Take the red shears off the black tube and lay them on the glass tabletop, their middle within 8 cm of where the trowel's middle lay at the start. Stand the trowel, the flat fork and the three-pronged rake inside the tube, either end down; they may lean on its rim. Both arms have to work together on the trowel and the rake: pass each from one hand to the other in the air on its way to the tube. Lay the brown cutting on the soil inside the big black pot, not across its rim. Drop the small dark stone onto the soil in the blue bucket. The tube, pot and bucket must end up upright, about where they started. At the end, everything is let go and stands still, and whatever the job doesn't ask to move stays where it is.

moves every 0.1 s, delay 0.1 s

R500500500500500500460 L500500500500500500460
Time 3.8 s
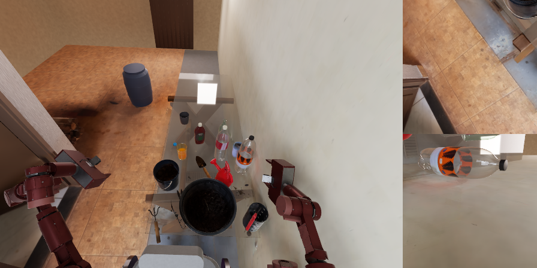C547 R582675357497561579502421561092e564623208 L399676358504583556577533446092e334677328

R498502500499500500460 L498499501500499500460
R498502500499500500461 L499499501500499500480
R499501499500500500474 L499499500501500500493
R499501499500499501491
hold
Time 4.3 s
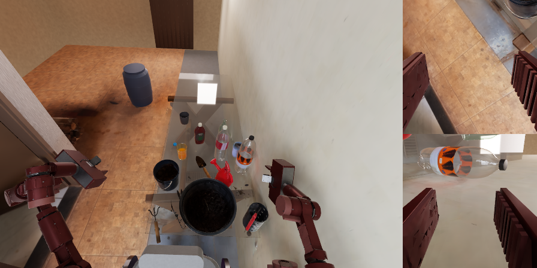C547 R582675357497561579502421561033e563623208 L399676358504583556577533445052e334677328

hold
hold
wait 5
R497512506495501496500e492494514
R490541517484501488500e479481546
R483563523477500483500e471477569
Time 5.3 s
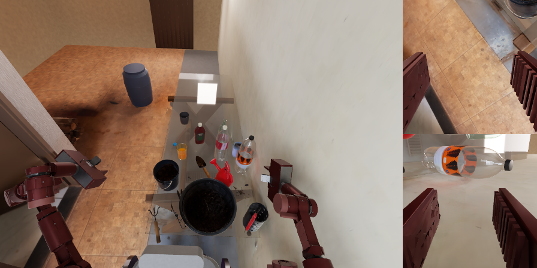C547 R581680359500566575499425566032e562621212 L399676358504583556577533445051e334677328

R486553517482500486500e477485557
R494525506492499494500e490495525
R499505501
hold
hold
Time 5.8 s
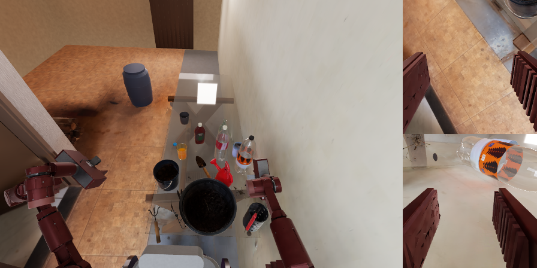C547 R577697365511580559488442580032e555615233 L399676358504583556577533445051e334677328

hold
R500502502500500499500e498500504
R502509508497499497500e499496516
R504518516494498496500e502492532
R506528523492498495500e503490547
R507537528490497493500e504491559
R508547531489495492500e505495569
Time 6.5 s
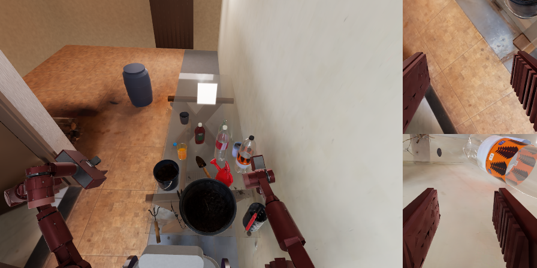C547 R579706373515584552482450585032e556612248 L399676358504583556577533445051e334677328

R508556533488494491500e505501576
R509565532487494491500e506509583
R508570529487493492500e506517582
R508577525486492493500e506525582
R507576520488492494500e506531575
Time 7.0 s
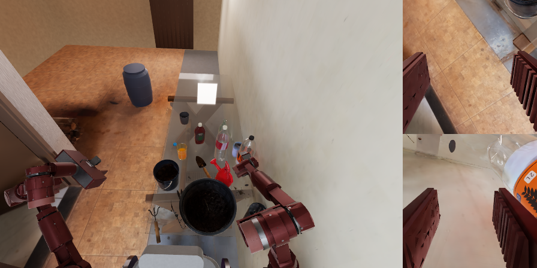C547 R583738390523591534465475590032e559616288 L399676358504583556577533445051e334677328

R506574514489493494500e505535565
R505569509490494495500e504536557
R504558505492495497500e504532544
R502545502494496498500e503526532
R501526500497497498500e501516517
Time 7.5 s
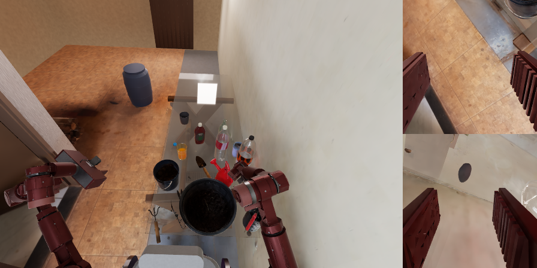C547 R586773396528594521453494588032e562632318 L399676358504583556577533445051e334677328

R501510499e500506506
hold
hold
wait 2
R508514506501500498500e496511509
R519539514503498495500e486531524
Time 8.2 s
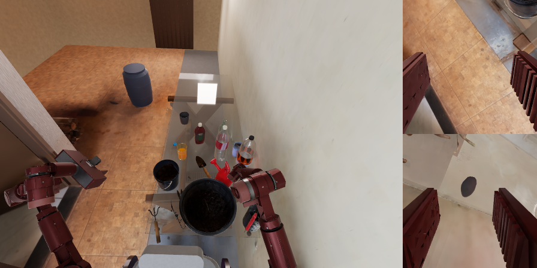C547 R587778397529593520452496587032e562637323 L399676358504583556577533445051e334677328

R518544512502496495500e483535525
R506525503500497498500e491519513
R501506500
R503506503e498506504
R501502500
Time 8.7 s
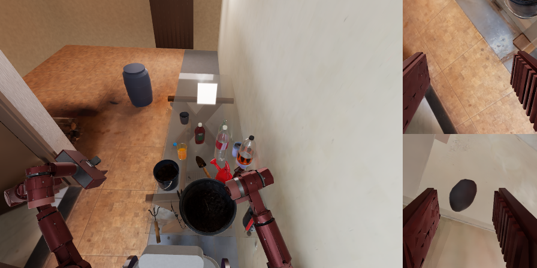C547 R593790401533591524449496586032e558646330 L399676358504583556577533445051e334677328

hold
hold
R500500500500500500495
R500500500500500500495
R500500500500500500491
R500500500500500500491
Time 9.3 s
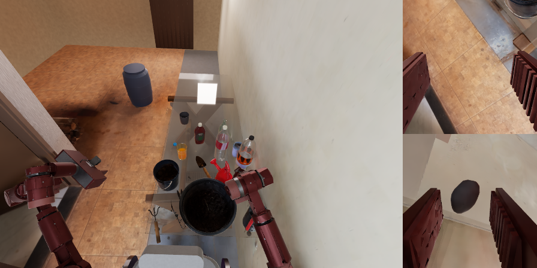C547 R593790401533591524449496586026e558646330 L399676358504583556577533445051e334677328

R500500500500500500491
R500500500500500500491
R500500500500500500492
R500500500500500500493
R500500500500500500493
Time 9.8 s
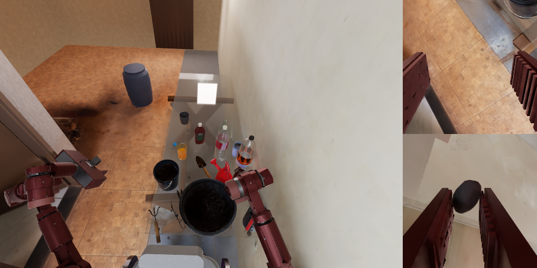C547 R593790401533591524449496586015e558646330 L399676358504583556577533445051e334677328

R501500500500501500495
R500500500500500500506
hold
hold
hold
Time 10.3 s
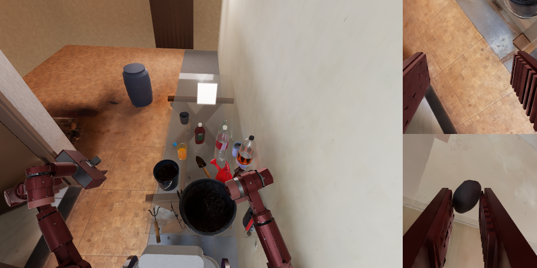C547 R593790401533591524449496586015e559645329 L399676358504583556577533445051e334677328

hold
R500494500501501500500e499496497
R502477498501504500500e503485489
R502456494502507500500e509471478
R500438490503509500500e513460465
R497426484503510501500e515454454
R493418476503510503500e517452443
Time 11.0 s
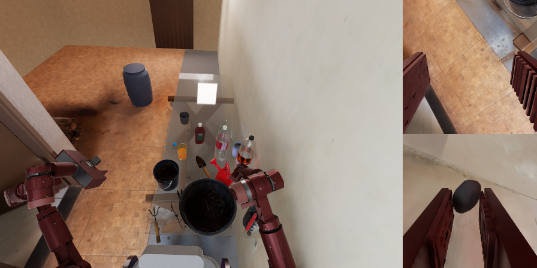C547 R593770397536591522458494591015e562633317 L399676358504583556577533445051e334677328

R489416468503510503500e519455435
R485417461503508503500e519460429
R483423457503505503500e518468427
R485434456502504503500e517477432
R487447460501503502500e514485441
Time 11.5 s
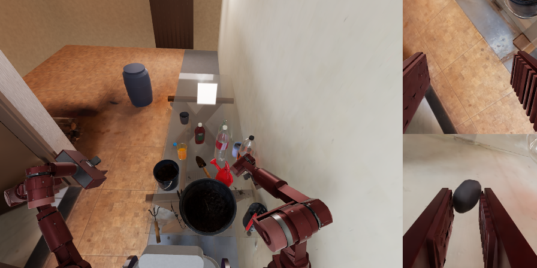C547 R586728377535591521473489596015e570613284 L399676358504583556577533445051e334677328

R490460468e510491454
R494477481501500501500e506496471
R498491493e502498488
R499498499
hold
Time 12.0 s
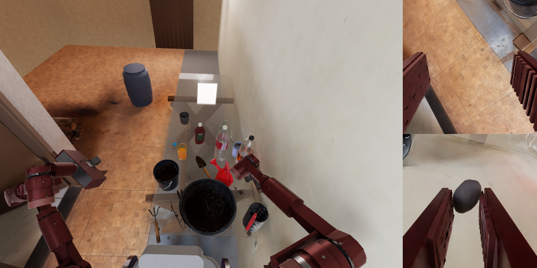C547 R582713365534592521476486596015e574609267 L399676358504583556577533445051e334677328

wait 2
R493503507501499500500e498501504
R471510526503494502500e494503520
R441520548505487505500e489508538
R411531562506481508500e483515555
R384540564506478512500e480523565
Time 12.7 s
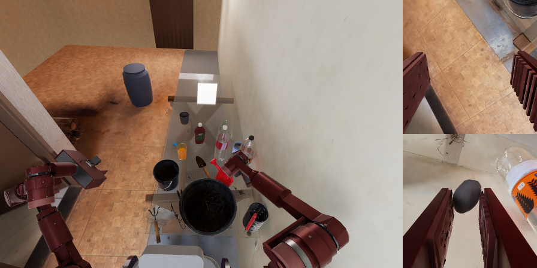C547 R564719380525592531464480591015e571612278 L399676358504583556577533445051e334677328

R363548554506478517500e478532569
R351550541504479522500e477539568
R351543524502480524500e477545562
R362535509501484524500e479546553
R383524499500488522500e482543542
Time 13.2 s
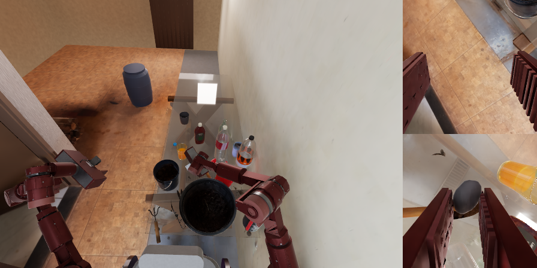C547 R490741405476588541445453569015e560629311 L399676358504583556577533445051e334677328

R414516495499492518500e486535530
R450509495499495511500e491521517
R482502498500498504500e497508506
R498502499
hold
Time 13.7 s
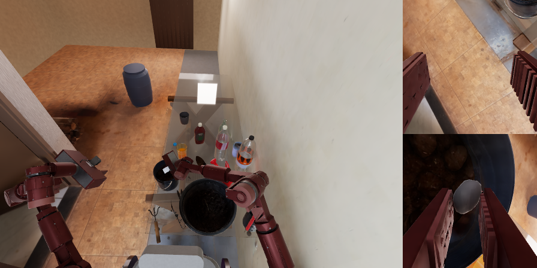C547 R457747404453580537449441563015e554643324 L399676358504583556577533445051e334677328

hold
hold
R500500500500500500526
R500500500500500500526
R500499500500500500508
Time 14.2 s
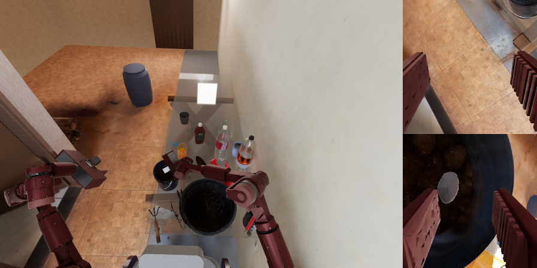C547 R457747404453580537449441563036e555643324 L399676358504583556577533445051e334677328

hold
hold
hold
hold
hold
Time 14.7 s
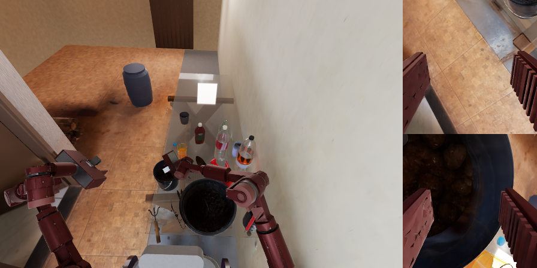C547 R457747404453580537449441563040e555643324 L399676358504583556577533445051e334677328

hold
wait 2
R503500498500500499500e500499499
R513499494499500494500e502493495
R527496488498499489500e504487489
R539492481497498485500e507481484
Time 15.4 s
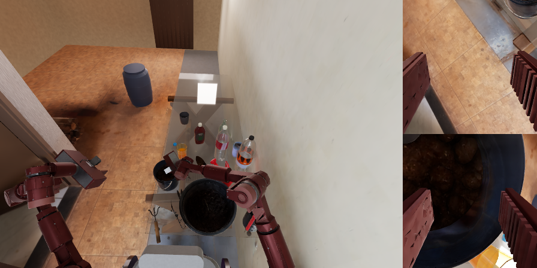C547 R462747402458583536445445563040e555641322 L399676358504583556577533445051e334677328

R548488475497497481500e508477479
R555483469496496479500e509475475
R560479463494496478500e510475473
R560476459493497479500e510476471
R558474458493497480500e510478471
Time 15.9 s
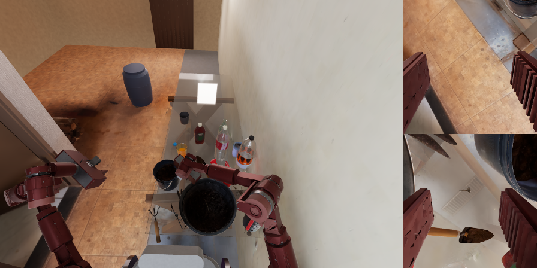C547 R490740385491596525426476563040e559629311 L399676358504583556577533445051e334677328

R552473460494496482500e509481473
R544475465494497485500e507485476
R533480473495498488500e505489482
R519488484497498493500e503494490
R506496495e502497496
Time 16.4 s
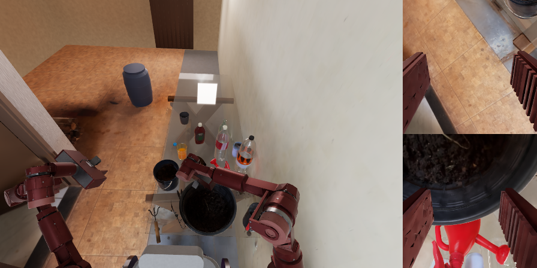C547 R513728367517598514420505560040e563621299 L399676358504583556577533445051e334677328

hold
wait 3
R507504494498500497500e499501501
R525516480493499490500e495504505
R545526463486498481500e491508510
R561526449480496474500e487512515
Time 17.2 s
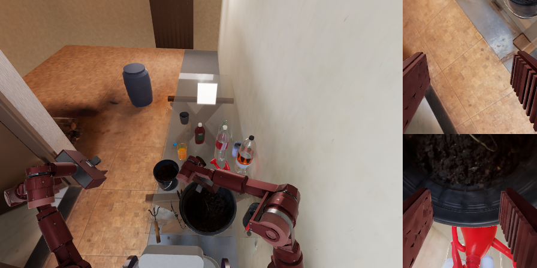C547 R522731359528596507420519557040e562621299 L399676358504583556577533445051e334677328

R568517444477495471500e486513516
R567505446477495470500e486514516
R558496453479496473500e487514515
R543490465483497479500e490511511
R524491481490497487500e494507507
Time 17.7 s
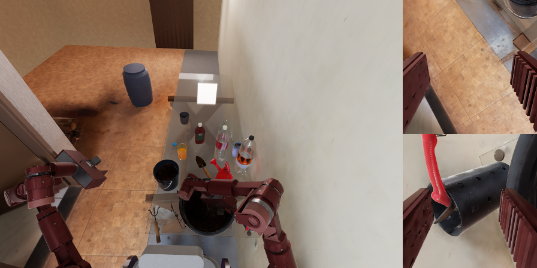C547 R554735332571566476441575531040e556627306 L399676358504583556577533445051e334677328

R508497494496499495500e497503503
hold
hold
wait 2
R512508499e504499501
R537525496e514499506
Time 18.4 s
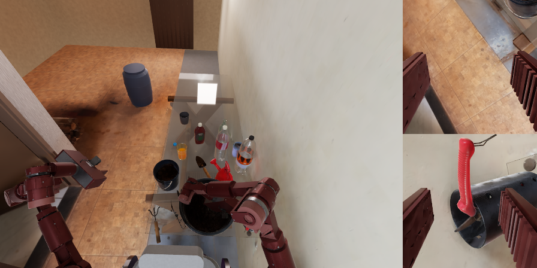C547 R559734328577558473447581525040e555629309 L399676358504583556577533445051e334677328

R555536491e520499510
R547528489e517499507
R521511494e508500503
R503502499
hold
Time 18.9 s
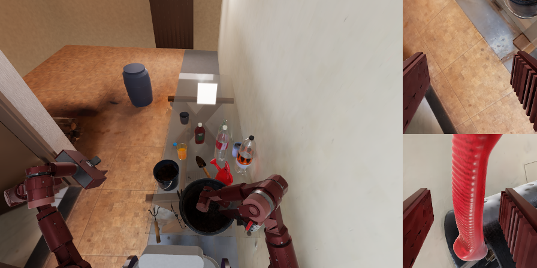C547 R578746324577558472448582525040e561629311 L399676358504583556577533445051e334677328

hold
hold
R500500500501500500491
R500500500500500500491
R500500500500500500482
R500501500500500500482
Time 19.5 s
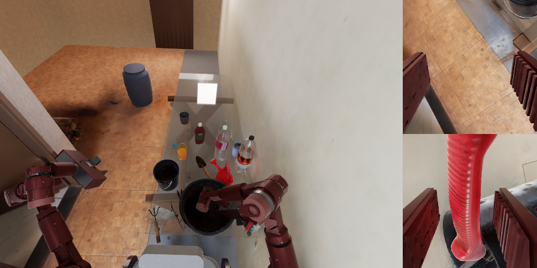C547 R577746324577558472448581525028e561629311 L399676358504583556577533445051e334677328

R500500500500500500485
R500500500500500500487
R500500500500500500488
R500500500500500500493
R500500500500500500493
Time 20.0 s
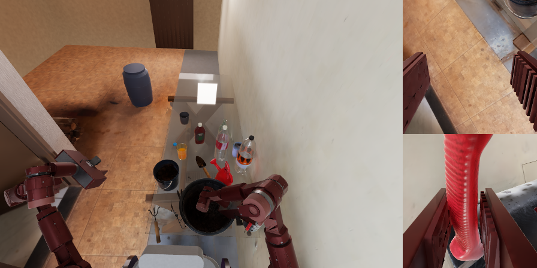C547 R577746324577558472448581525016e561628311 L399676358504583556577533445051e334677328

R500500500500500500493
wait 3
R500482501e509492492
R500448501e527478477
R501442500e530477474
R501472500e515489486
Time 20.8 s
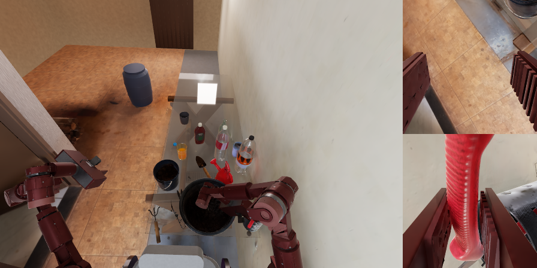C547 R577733324577558472448582524016e566624307 L399676358504583556577533445051e334677328

R500495500
hold
hold
hold
R501482504e500493487
R503442508e500480460
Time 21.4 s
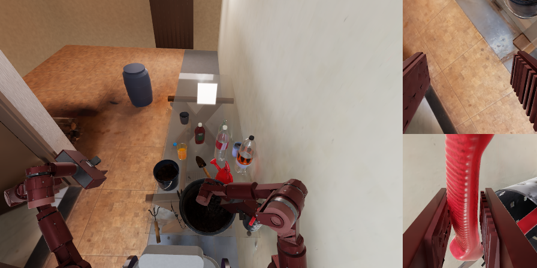C547 R577728325576558472447581524016e570621301 L399676358504583556577533445051e334677328

R503415505e500474441
R502431499e500481450
R500471498e500493478
R500494500
hold
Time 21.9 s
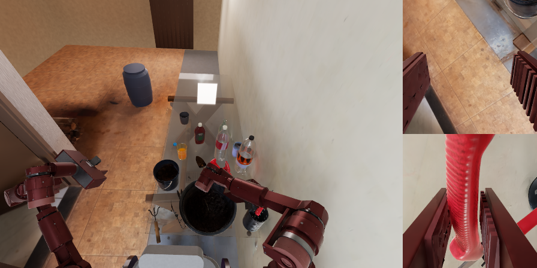C547 R578700326577558473447581525016e569613283 L399676358504583556577533445051e334677328

hold
hold
L500500500500500500539
L500500500500500500539
L500500500500500500517
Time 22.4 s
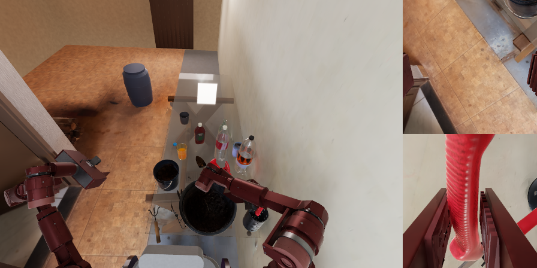C547 R578700326576558473447581525016e569613283 L399676358504583556577533445081e335677328

hold
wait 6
L508502506499499498500e505499504
L531508523496497495500e517499514
L559519544494493491500e534498527
L585533561492490489500e551501537
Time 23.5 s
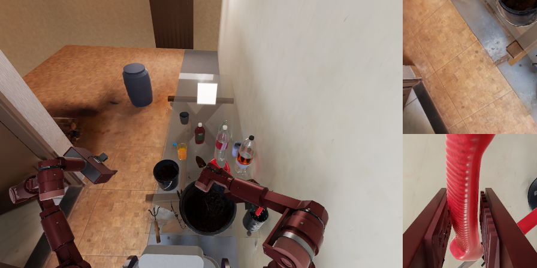C547 R578700326576558473447581525016e569613283 L409679365506585553581527448089e341677333

L604550570492487489500e566506541
L618569572494485490500e578513541
L624585567497486491500e586522536
L622595556500487492500e589528528
L616597541503490494500e588531517
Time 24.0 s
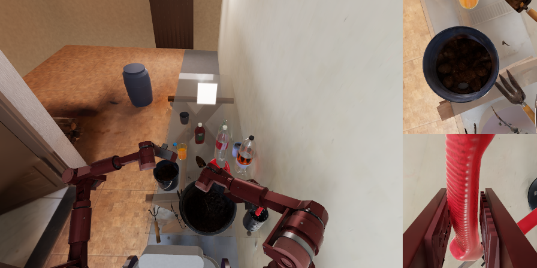C547 R578700326576558473447581525016e569613283 L468713401511588547596504471089e378683350

L604589525506494495500e582531508
L587572512507497496500e568528500
L567554503505499497500e553522496
L539532499503500498500e530513496
L514512499e510505498
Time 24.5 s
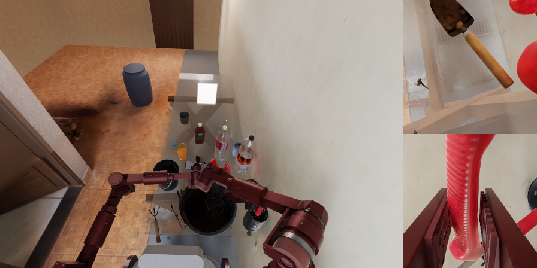C547 R578700326576558473447581525016e569613283 L515751409514582556598497480089e414697353

L503502500
hold
hold
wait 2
L501512507e501505500
L503541525e506517499
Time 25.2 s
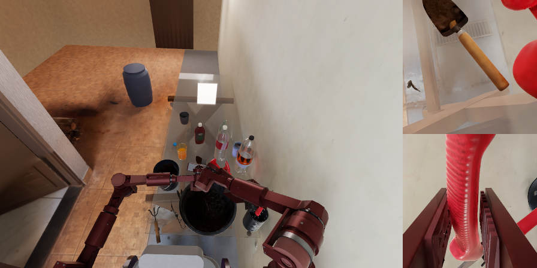C547 R578700326576558473447581525016e569613283 L517753410514581557598497480089e417699352

L502570543500499499500e511529498
L498581550502500499500e514535496
L494574543503501500500e513533495
L496548526e509522496
L498519510e504509498
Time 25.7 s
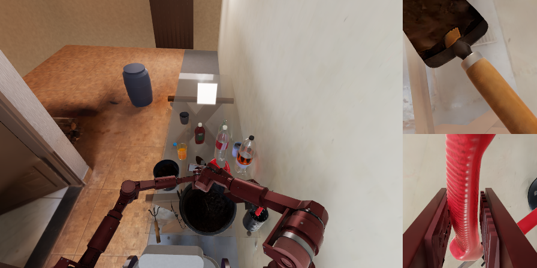C547 R578700326576558473447581525016e569613283 L516787431515580559598496480089e422712350

L501503501
hold
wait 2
L499500497499499500500
L498501494497498501500
L498500494497498501500
